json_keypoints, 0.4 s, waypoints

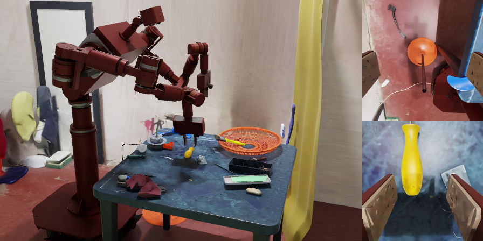R 409 -19 79, -1 28 -96, 100 6 0, 42. L 343 419 180, 2 -1 -100, 4 -100 1, 74. Camera 960 -1679 830, -32 88 -34, 94 34 0
{"right": {"points": [410.2, -53.0, 194.2, 377.7, -20.7, 79.1, 439.3, -17.2, 79.2]}, "left": {"points": [340.3, 419.6, 299.9, 344.6, 371.6, 180.4, 340.8, 465.4, 179.5]}}

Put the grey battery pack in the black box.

{"right": {"points": [414.3, -20.4, 190.6, 395.1, 24.2, 76.7, 451.4, -0.5, 74.2]}, "left": {"points": [340.4, 419.6, 300.0, 344.8, 371.7, 180.4, 340.9, 465.5, 179.6]}}
